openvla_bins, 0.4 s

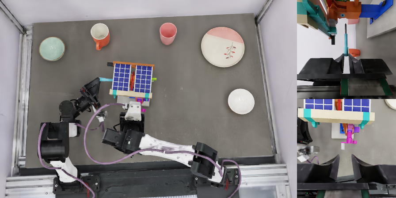R -60 89 1301, 7 -58 81, 100 7 -4, 40. L -217 -75 1376, 76 -62 19, 1 30 95, 15. Camera 1441, 0 -26 -97

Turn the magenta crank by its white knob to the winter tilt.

128 128 128 128 128 128 117 138 130 128 127 129 132 0
